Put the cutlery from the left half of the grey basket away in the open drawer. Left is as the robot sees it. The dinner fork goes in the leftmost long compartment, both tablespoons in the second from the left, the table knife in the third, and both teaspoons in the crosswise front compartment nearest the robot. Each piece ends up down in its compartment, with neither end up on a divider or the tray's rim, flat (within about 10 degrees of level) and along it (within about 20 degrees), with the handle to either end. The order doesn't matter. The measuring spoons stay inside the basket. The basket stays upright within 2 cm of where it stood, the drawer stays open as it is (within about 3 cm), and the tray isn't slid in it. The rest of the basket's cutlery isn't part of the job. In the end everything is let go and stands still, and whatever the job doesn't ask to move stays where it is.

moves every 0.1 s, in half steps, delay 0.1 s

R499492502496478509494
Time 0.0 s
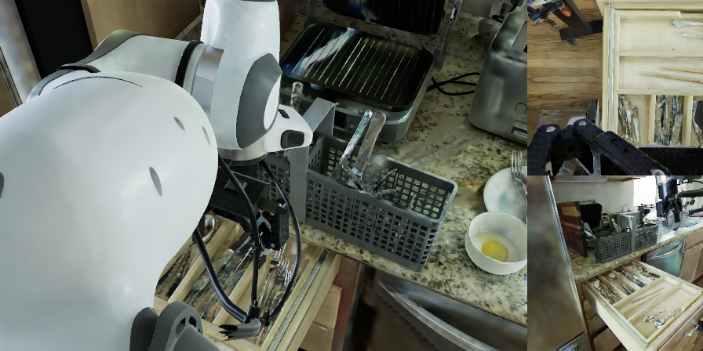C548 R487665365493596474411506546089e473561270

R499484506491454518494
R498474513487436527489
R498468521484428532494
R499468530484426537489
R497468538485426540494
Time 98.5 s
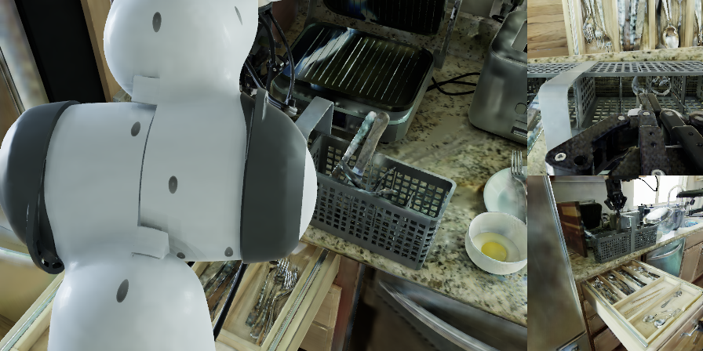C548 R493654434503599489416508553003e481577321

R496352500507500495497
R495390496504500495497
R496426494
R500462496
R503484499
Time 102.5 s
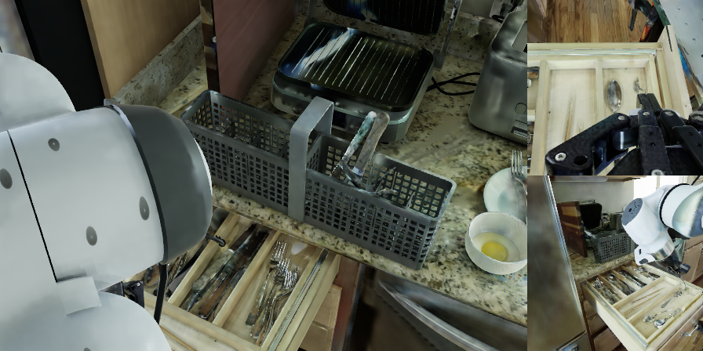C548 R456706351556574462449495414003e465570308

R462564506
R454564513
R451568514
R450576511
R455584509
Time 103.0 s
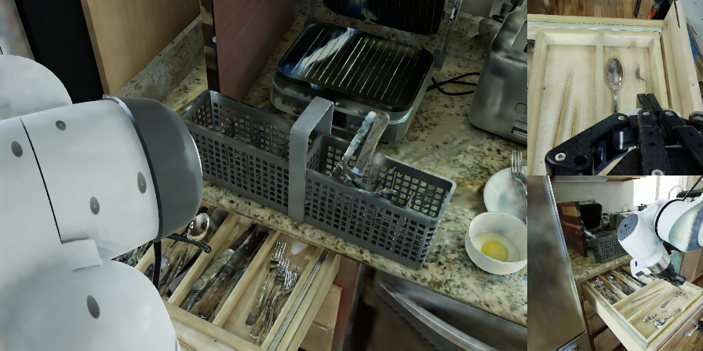C548 R450714354556574464451494413004e462575316

R458588508
R462590506
R466590506
R471590506
R474592503
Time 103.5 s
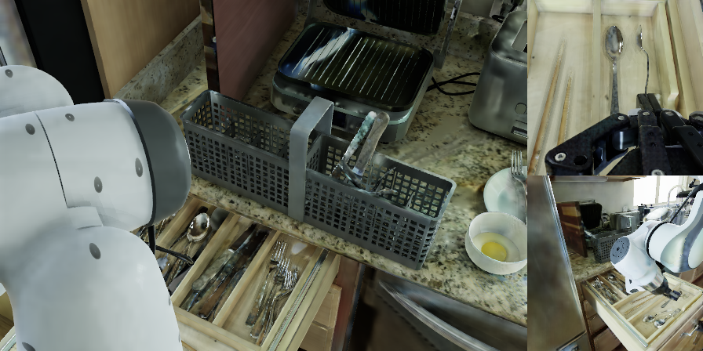C548 R443727356557574463451494413004e459584327

R481570502
R487548498
R492526498
R495514497
R495508497503502504515
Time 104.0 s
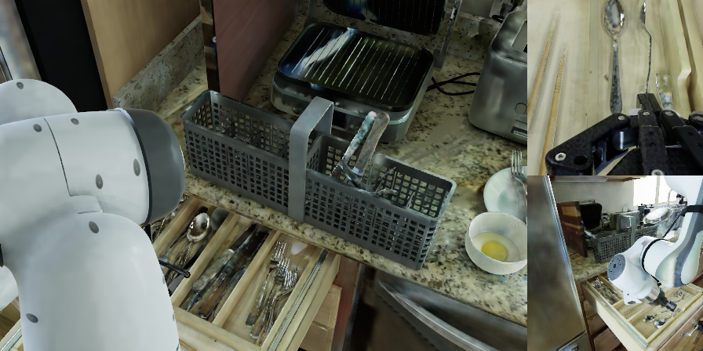C548 R441736357556573462451493413003e456591333

R495508496503502504515
R498508495503500504514
R502504492
R503500488
R504498491
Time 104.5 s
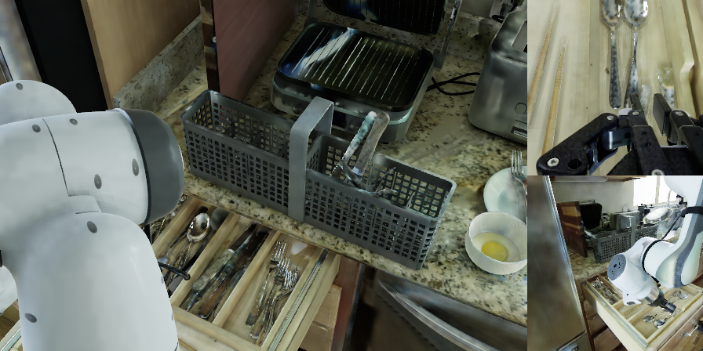C548 R440738357555575464451494413018e456591333

R504496493
R504494497
R503494499
R502492501
R500494500
R500494500
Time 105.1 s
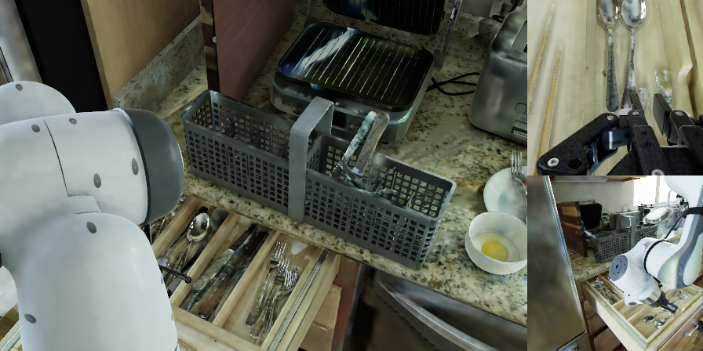C548 R440738356555575463451494413018e456590333

hold
hold
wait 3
R498466499
R497430501
R501392503498502499510
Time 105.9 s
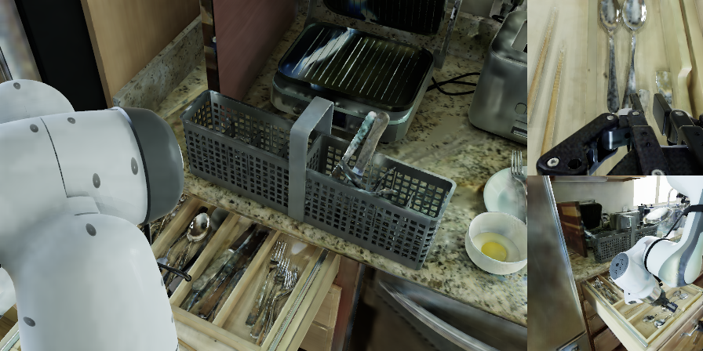C548 R440736356555575464451495413018e456589331

R505366504497500501510
R510352507496500500526
R515350510495498502518
R519350511495500502537
R521352512495500502527
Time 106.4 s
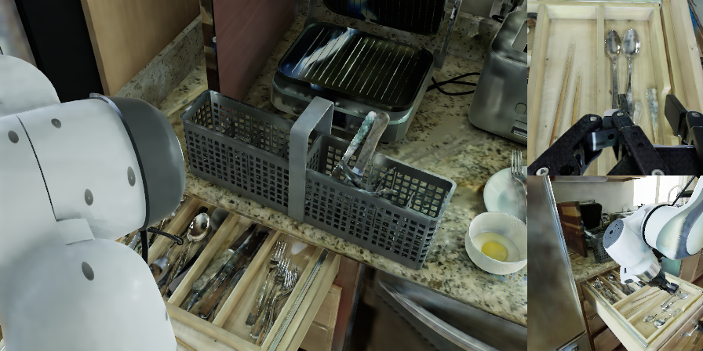C548 R440713360556575465451496413045e459578320

R522354515495500502540
R518354518495500502530
R512396512494500504520
R505438507494500504510
R502474501492500503500
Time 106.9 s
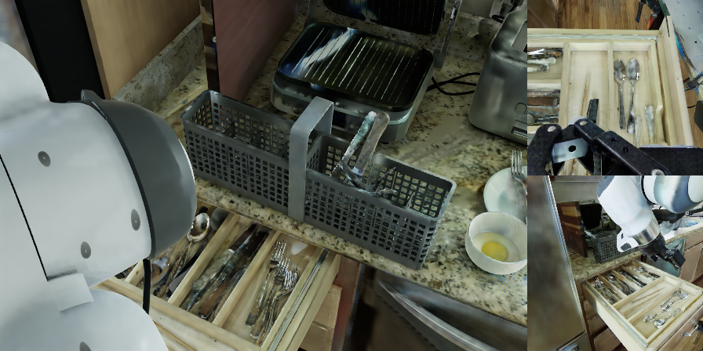C548 R443689363556576466451497413088e463569306

R501494498490500502500
R501500498490500502500
R501500498491500500500
R499500502493502501500
R496500505
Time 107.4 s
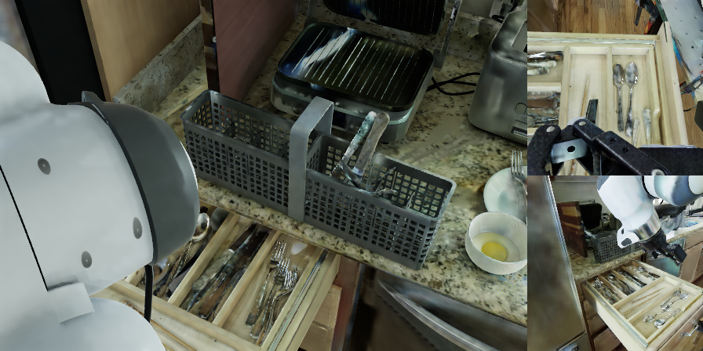C548 R444687362555575465451495413089e463569305

R495500506
R496500505
R496500503
hold
hold
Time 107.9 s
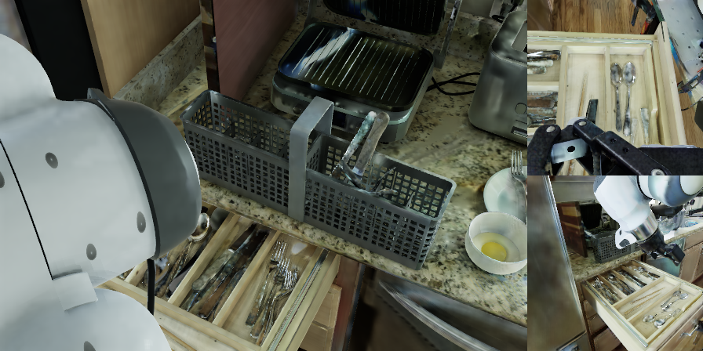C548 R443687363555575463450493413089e463570307

hold
hold
hold
hold
hold
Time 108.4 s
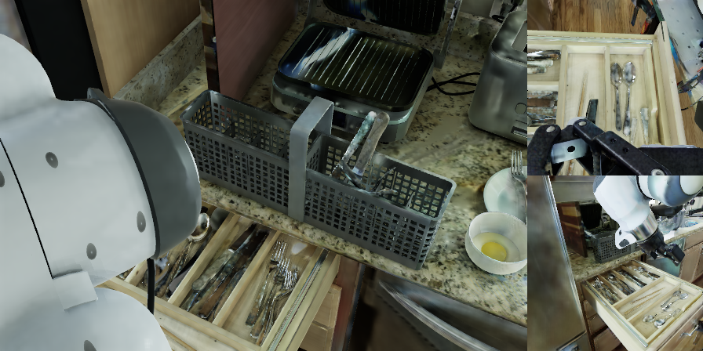C548 R443687363555575463450493413089e463570307

hold
hold
hold
hold
hold
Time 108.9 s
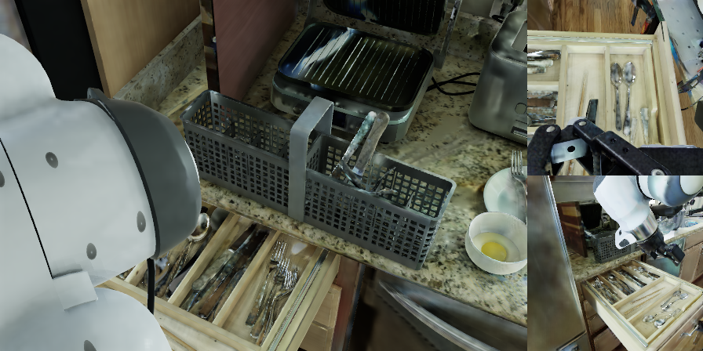C548 R443687363555575463450493413089e463570307

hold
hold
hold
hold
hold
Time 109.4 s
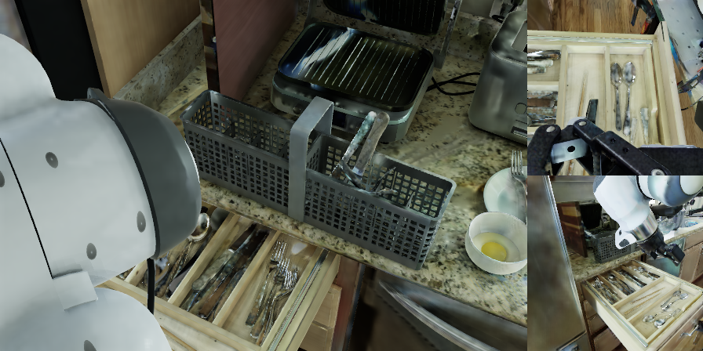C548 R443687363555575463450493413089e463570307

done
